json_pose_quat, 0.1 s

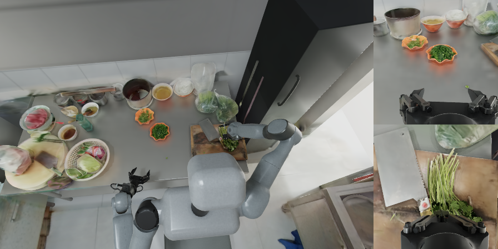R 517 -281 66, 26 3 -97, 9 -100 -1, 2. L 296 321 191, 78 -23 -57, -28 -96 1, 89. Camera -88 39 1430, 48 -2 -87, -9 -100 -2
{"right": {"position": [0.517, -0.281, 0.066], "rotation": [0.009, -0.991, -0.043, -0.130], "gripper": 0.002}, "left": {"position": [0.296, 0.321, 0.191], "rotation": [0.070, 0.879, -0.121, 0.456], "gripper": 0.089}}

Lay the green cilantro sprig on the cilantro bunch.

{"right": {"position": [0.517, -0.283, 0.065], "rotation": [0.008, -0.991, -0.042, -0.129], "gripper": 0.001}}
